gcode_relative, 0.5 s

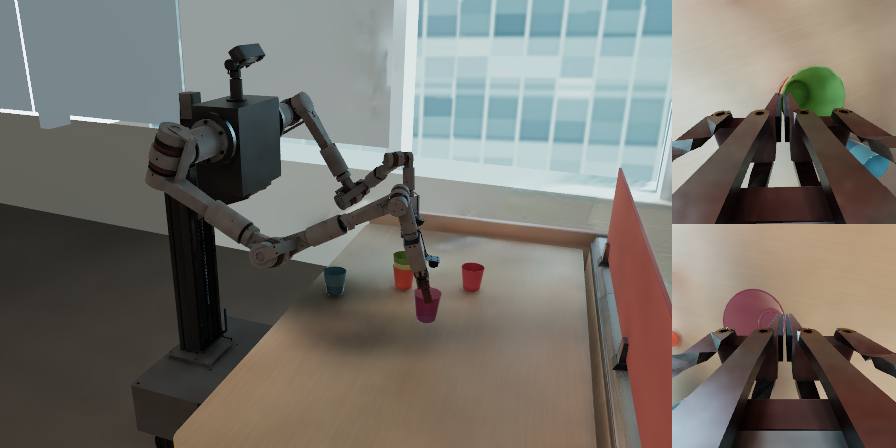R 748 -230 178, 23 19 -95, 26 -96 -13, 2. L 591 191 126, 10 -17 -98, -25 -96 14, 3. Base. Head 0 56. Camera 1039 -1657 911, -34 88 -34, 93 36 0

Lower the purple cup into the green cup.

T1 G91 G1 X-0.8 Y7.6 Z13.4 A0.3 B-0.5 C-0.6 S0.0
T2 G91 G1 X0.4 Y0.4 Z-1.4 A0.1 B-0.1 C0.0 S41.6
